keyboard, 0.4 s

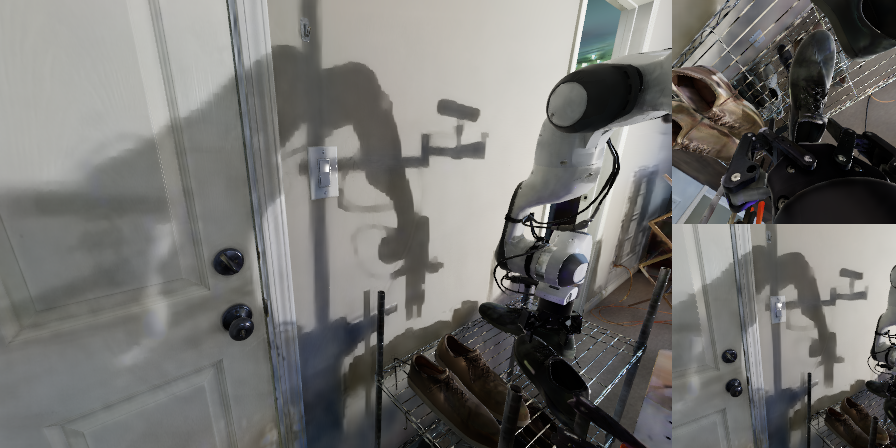R 594 561 646, -4 100 -1, 99 4 -13, 87. Camera 476, -1 27 96, 100 4 0

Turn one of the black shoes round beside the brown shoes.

> d12 f1 s5 e2 l1
